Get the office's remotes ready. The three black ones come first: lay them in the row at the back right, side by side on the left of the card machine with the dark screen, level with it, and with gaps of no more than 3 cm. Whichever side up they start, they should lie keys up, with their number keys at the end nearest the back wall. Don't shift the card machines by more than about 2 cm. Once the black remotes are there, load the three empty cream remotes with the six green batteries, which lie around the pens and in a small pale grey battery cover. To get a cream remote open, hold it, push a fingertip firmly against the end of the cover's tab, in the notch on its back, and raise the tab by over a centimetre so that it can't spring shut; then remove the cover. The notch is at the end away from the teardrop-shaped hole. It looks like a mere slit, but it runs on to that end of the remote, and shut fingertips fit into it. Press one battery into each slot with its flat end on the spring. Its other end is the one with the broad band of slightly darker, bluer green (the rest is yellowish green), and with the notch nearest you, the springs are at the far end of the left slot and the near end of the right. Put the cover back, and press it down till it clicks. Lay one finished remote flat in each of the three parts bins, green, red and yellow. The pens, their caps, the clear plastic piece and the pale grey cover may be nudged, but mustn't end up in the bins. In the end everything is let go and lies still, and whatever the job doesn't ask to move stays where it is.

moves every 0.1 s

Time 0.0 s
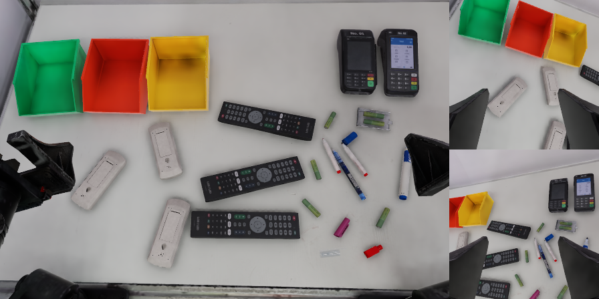C565 R566601302485512598595531511087 L428615306492533594596477517086

R492505506499494492500
R484510512497487484500
R472521523493479475500
R462527531490473470500
R455528536489467469500
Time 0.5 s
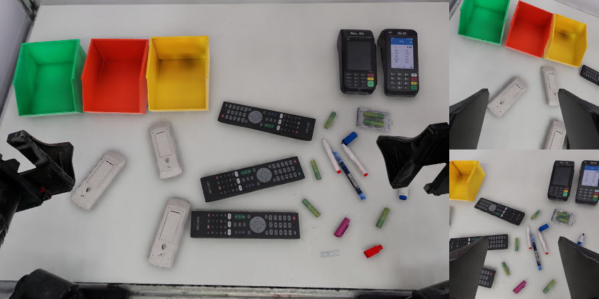C565 R560613309475534591597513522087 L428615306492533594596477517086

R450524537490462470500
R450516538493459474495
R449514538495457477495
R449515537495455481495
R449515535495453484500
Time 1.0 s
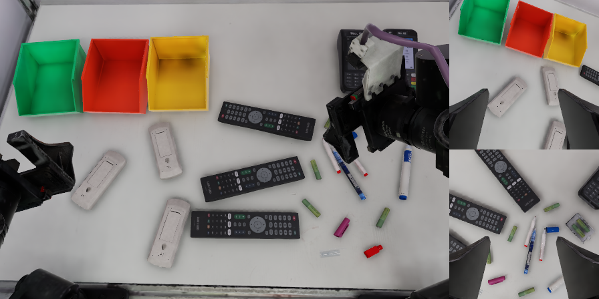C565 R544630326456566561578495562081 L428615306492533594596477517086

R449517535494453489500
R449520534493453492500
R447519542497458496500
R445516550501463500500
R454522537504471503500
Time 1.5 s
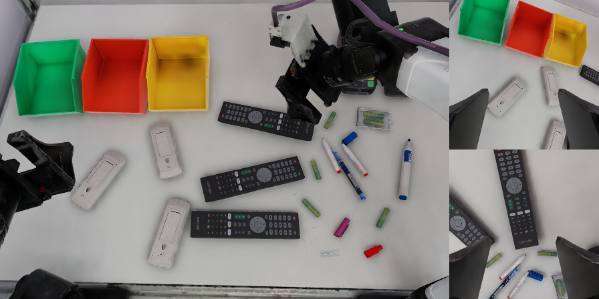C565 R528644346444577530543496590081 L428615306492533594596477517086

R463530521504479505500
R476528501504486505500
R480522496504490506500
R484516495504492506500
R485512497504494506500
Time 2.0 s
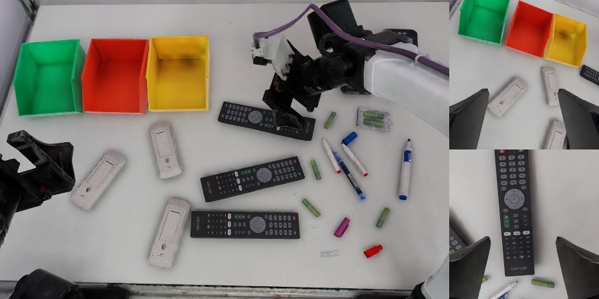C565 R524656348441577524533496594081 L428615306492533594596477517086

R487508497503494505500
R487506496502495505500
R488501497501495504500
R488499496501495504500
R489497496501495504500
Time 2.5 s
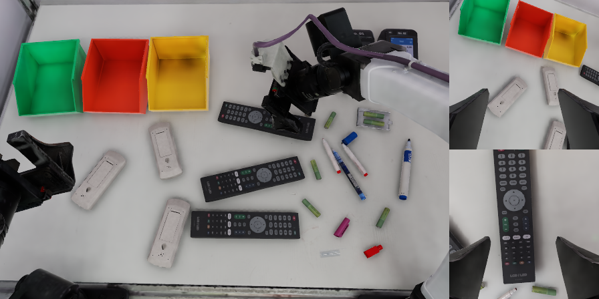C565 R523659348440576525532495594081 L428615306492533594596477517086

R489496496501495504500
R490497496500495504500
R490497495500495504500
R491497495500496503500
R493498497500497502500
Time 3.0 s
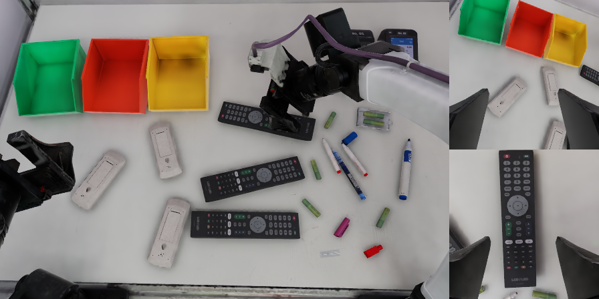C565 R521659348437574523530495595081 L428615306492533594596477517086

R496499498
hold
hold
hold
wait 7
R500509501499500499490
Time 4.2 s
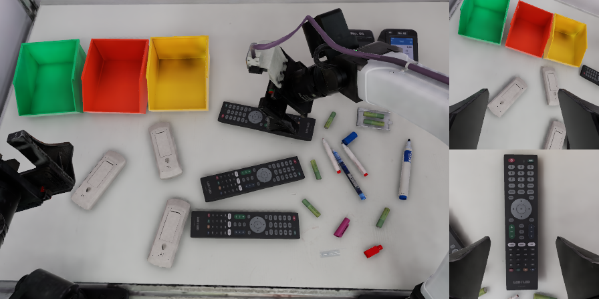C565 R520659347436574522528496596080 L428615306492533594596477517086

R499517501498499498490
R499525501496499497492
R499528500496499497500
R499522501497499498500
R498515502499500498500
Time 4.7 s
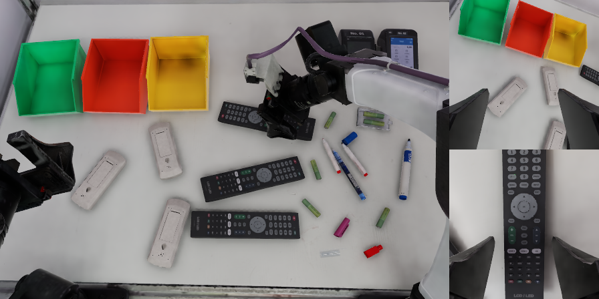C565 R520669346438577517528502596071 L428615306492533594596477517086

R498509502
R498507502500500499500
R499504502
R499503501
hold
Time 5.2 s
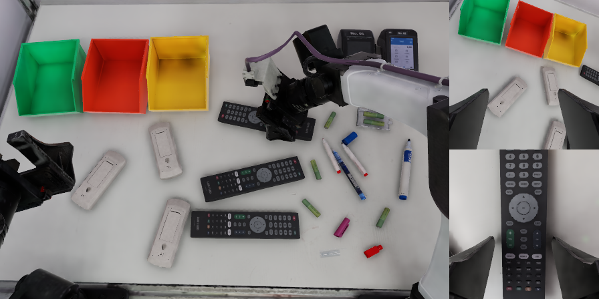C565 R520671347439577516528503596071 L428615306492534594596477517086

hold
R499499501
R499499501
R499499501
R500499501
R500499502
R501499502
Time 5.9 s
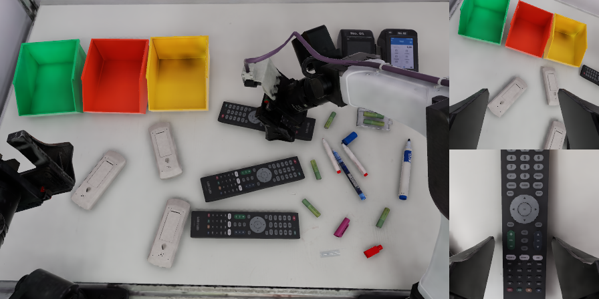C565 R520671346439578516527502596071 L428615306492534594596477517086

R501499502
R500499502
R500498501
R500498501501500500465
R500498501501500500465
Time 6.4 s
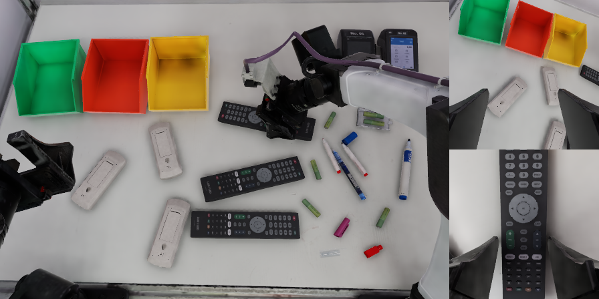C565 R520671347439578516528502596061 L428615306492534594596477517086

R499498501501500500475
R499498501500500500487
R499498501500500500487
R499498501500500500487
R501488496
R503477491
R507469486497500499490
R510460482494499498490
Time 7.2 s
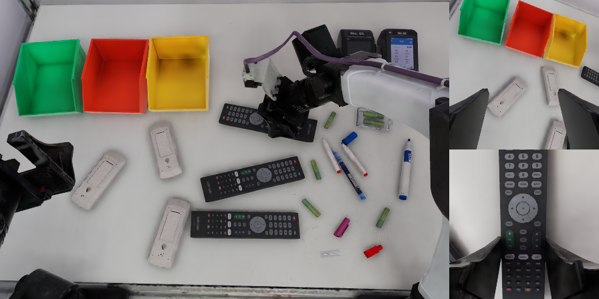C565 R521670345441579514528504596050 L428615306492534594596477517086

R511440494496504498490
R511425506499509498490
R519427519501523496490
R527436526501535495490
R537461527498546494490
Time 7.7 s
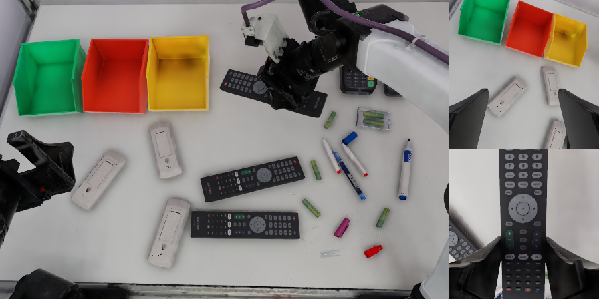C565 R522648351447581525543500590050 L428615306492534594596477517086

R543480530496553494490
R546491532497557496490
R545492536500559498490
R543493540505560501490
R541493544509561503490
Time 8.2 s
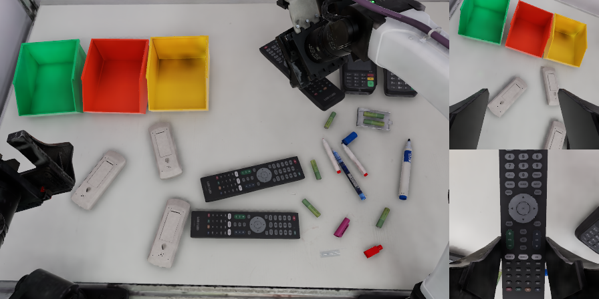C565 R536646360475585547588498548050 L428615306492534594596477517086

R537496548513556506490
R534498549515551507490
R531513550514539506490
R530527550511530505490
R526535544508520503490
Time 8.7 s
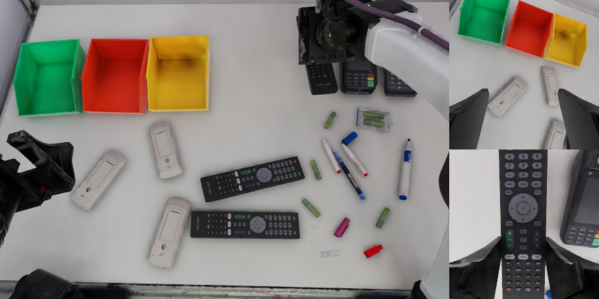C565 R544649373497578562600500506050 L428615306492534594596477517086

R523537538506513502490
R518525530506509501490
R513514525507506501490
R512506521506505501490
R511505518505505501490
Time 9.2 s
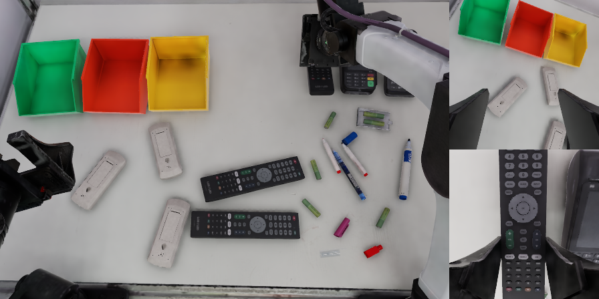C565 R548662381501578563600500498050 L428615306492534594596477517086

R512503514504504500490
R511500512504504500490
R510495512505504500490
R509494511505504500490
R509494510504504500490
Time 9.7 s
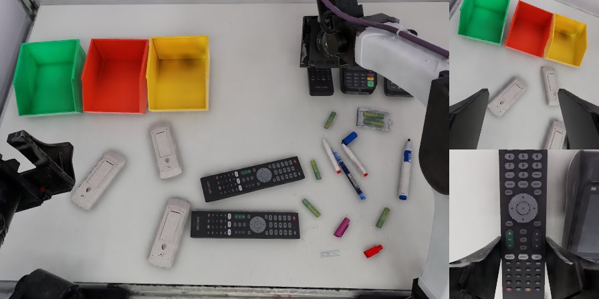C565 R548664382502578563600500497050 L428615306492534594596477517086

R510495510504504500490
R509496509503504500490
R507496507503503500490
R503497505
R499499502
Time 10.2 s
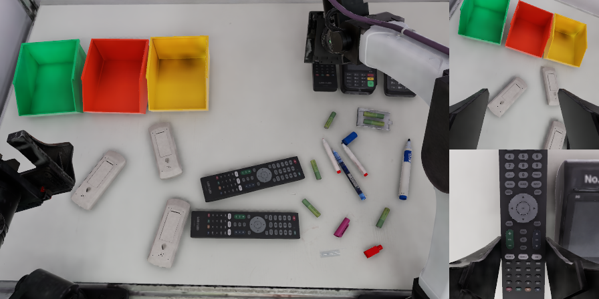C565 R551662384504575566600500493050 L428615306492534594596477517086

hold
hold
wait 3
R499508499497500501490
R500516499495500501490
R500522498494500501490
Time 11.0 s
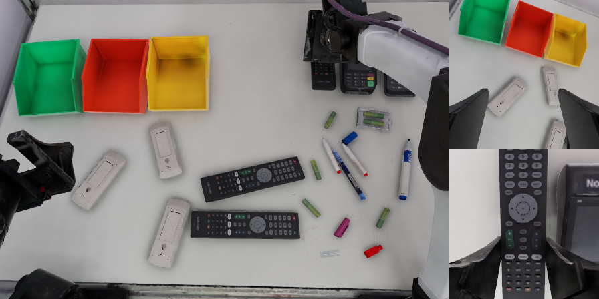C565 R551664385504575566600500493050 L428615306492534594596477517086

R500526494493500500490
R500522493494499500490
R500516494495499501490
R500509495496499501490
R500505495497499501490
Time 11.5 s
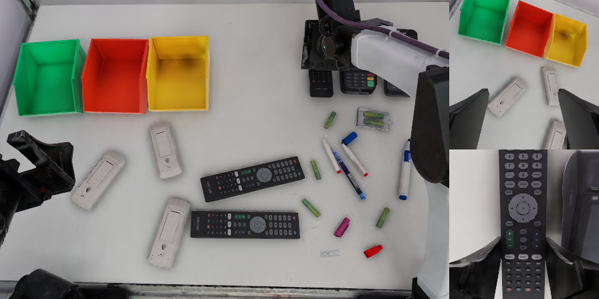C565 R551670385505578562600499492050 L428615306492534594596477517086

R500503496498499501514
R500502495498499501512
R500502496498499501510
R500502495
R500503495
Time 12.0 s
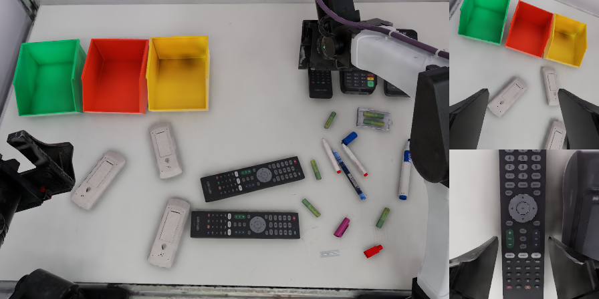C565 R551670385505578562600500493061 L428615306492534594596477517086

R501502496
R501502496
R502502496
R502502496
R501502496
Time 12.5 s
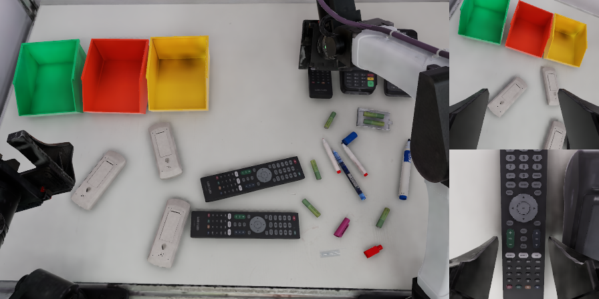C565 R551671385504578562600501493061 L428615306492534594596477517086

R501502496
R501502496
R501501497
R501501498
R500501498
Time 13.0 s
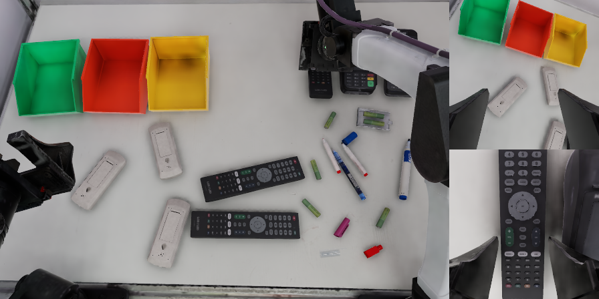C565 R551671384504579561600500493061 L428615306492534594596477517086

hold
hold
hold
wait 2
R500486499501500501500 L513506497497511505500
R500475499503500501500 L526512494493523510500
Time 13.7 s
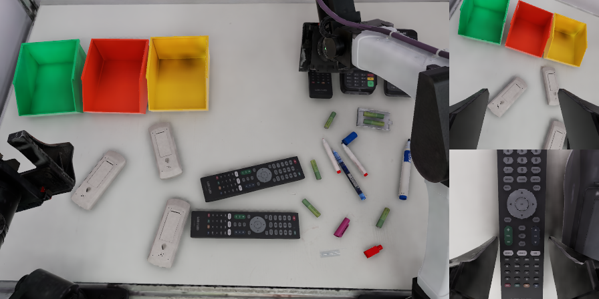C565 R551672383504580560600500493061 L429615306494534594597478514086

R500460500506500501500 L542517491491536514500
R499445504510500502500 L553521488489544516500
R500445495509501502500 L559523487490549517500
R501453485506501501500 L562523486491551517500
R503460464500501500500 L562522485494552516500
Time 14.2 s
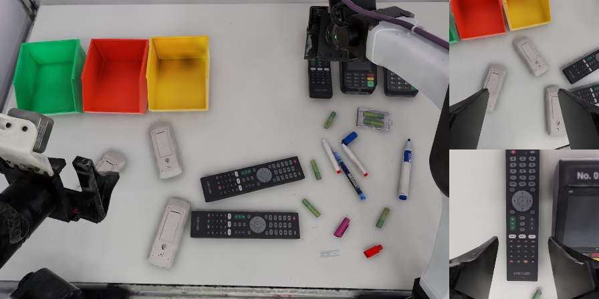C565 R552657381503575566600502493061 L447622302531547583594495467086

R503463449496501499500 L563522484496553514500
R501459440494499498500 L564521484499555511500
R496453438495496498500 L565518485501555508500
R500456437496492498500 L566515485503556504494
R508466435495490498500 L568512484505557500494
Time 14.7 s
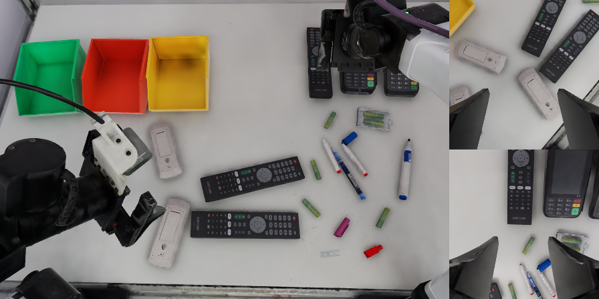C565 R553640360501578563600501496061 L468633297564561548558503419083

R524482431493487498500 L570509488508555495493
R533492431492484497500 L571506492510553491500
R541498433493482498507 L565515494510544488500
R545499435494482498507 L558525494509537487500
R542497441496483499509 L540531491507525488500
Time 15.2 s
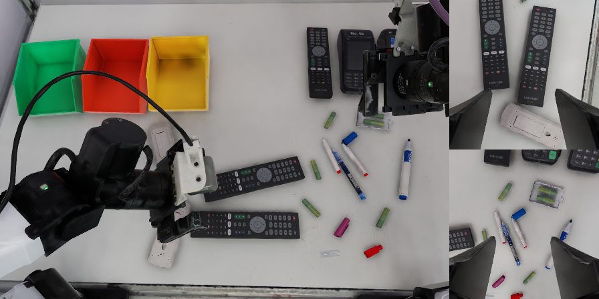C565 R565636336495582557600500508068 L487645295579560512514501401079

R538497446497484499505 L528527490507517488500
R530498457498486499505 L519517492507511488500
R524500464497487500500 L515511494506508489500
R515502474497489500500 L513504496505506491500
R510503480497490500500 L512501496504506492500
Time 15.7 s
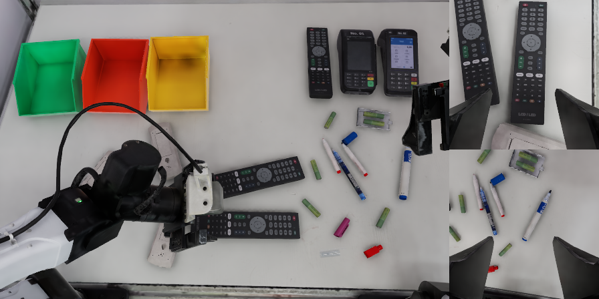C565 R580633318491582557598499517073 L491658292583555505504504400079

R505504486497492500500 L510500495503505494500
R504503490498494501500 L508501493501505495500
R501502495499496501500 L506500493500505496500
R499502497499496501500 L506498493500504496500
R497502499499496501500 L506497494500504497500
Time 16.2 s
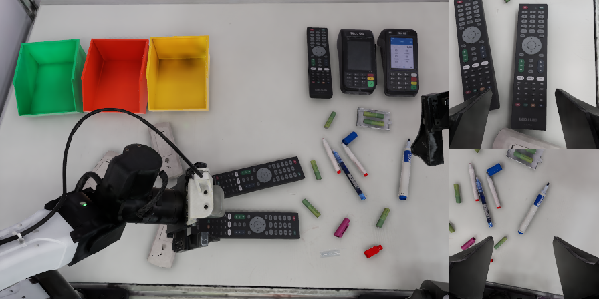C565 R582633315489583556598499520073 L492659292585553505503506400079

R497502499499497501500 L505497493499504497500
R497502500499497501500 L505497493499504497500
R497502500499497502500 L504497493499504497500
R497502500 L504497494499504498500
R498502500 L502498495499503498500
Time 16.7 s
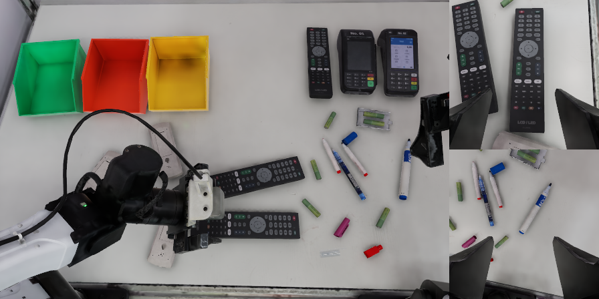C565 R582633315487582555597500523073 L493659291586551503500505400079

R499502500 L501499497
R500502501
R500502501
R500502501
hold
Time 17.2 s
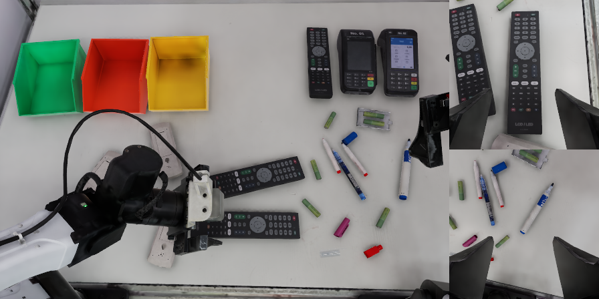C565 R582633315486583554597501524073 L493658290586550501499505400079

hold
hold
hold
L500507501500499503486
L501514501499499505486
L501519501498499506490
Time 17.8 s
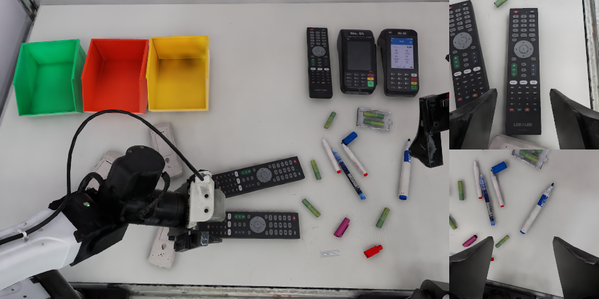C565 R582633315486583554597501524073 L493661289585552500498503400065

L501519502499499506500
L501516503500499505500
L501515504501499504500
L501515504501499504500
L500515504501499505500
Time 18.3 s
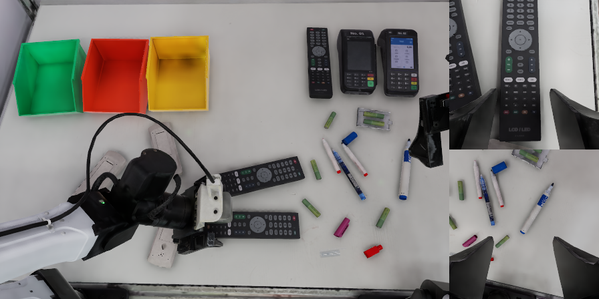C565 R582633315486583554597501524073 L493667289582557498498499400065

L500512503501499504500
L500510503501500504500
L500505503502500502500
L501503503502500502500
L501500504503499501500
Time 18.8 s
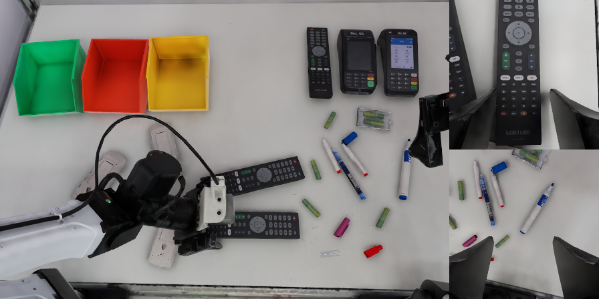C565 R582633315486583554597501524073 L493670289580559496498496400065

L501500504503499501500
L501500504503499501500
L500500503
L500500503
L500500503
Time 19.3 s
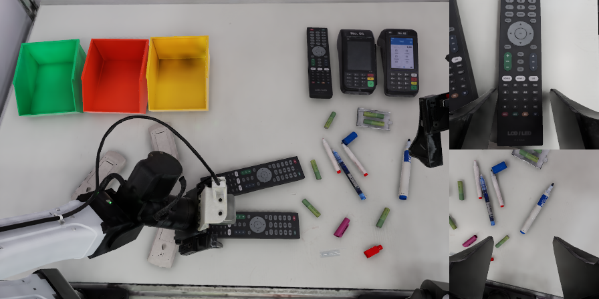C565 R582633315486583554597501524073 L493671289580560498499498400065

L500500502
hold
hold
hold
L501499500500501500471
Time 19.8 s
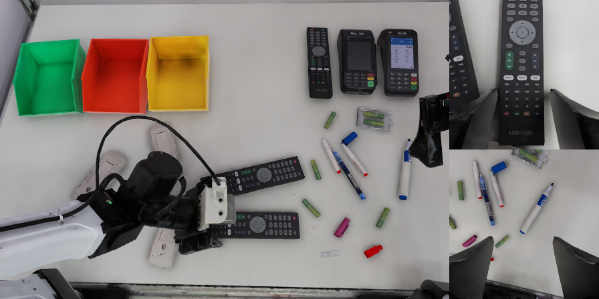C565 R582633315486583554597501523073 L493671290580560499499499400061

L501499500500501500471
L501499500500500500479
L501499500499500500487
L501499500499500500487
L501499500499500500487
L498490497499500499490
L495480494499500497490
L491477490497500500490
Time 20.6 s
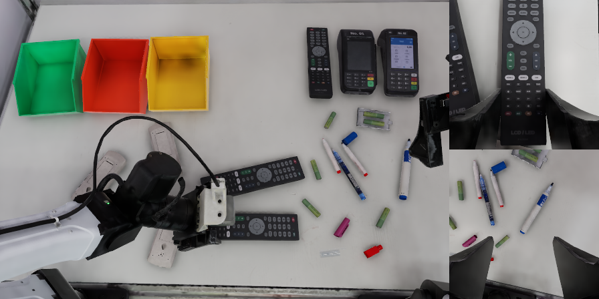C565 R582633315486583554597501523073 L492669289580560498499499400050

L489476489495501502490
L488470494494498504490
L488464500493495506490
L497446519497487505490
L504434538500478504490
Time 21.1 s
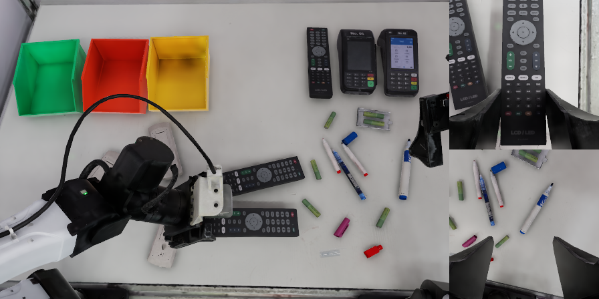C565 R582633315486583554597501523073 L491655290578563500502498400050

L514450554498468508490
L519472561495461511490
L521499564491457513490
L521510563491454513490
L522505566496452510490
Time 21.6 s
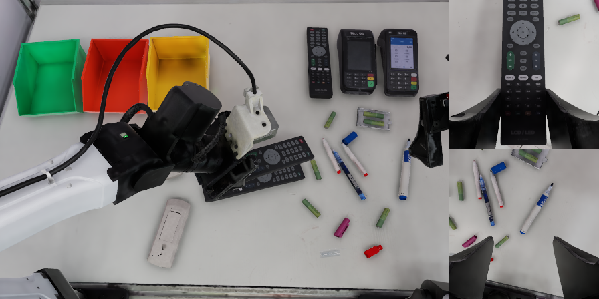C565 R582633315486583554597501523073 L502647312562574526542497409050

L525495570501451506490
L527491572505451503490
L526491572506450501490
L524493571508451500490
L522494570510452499490
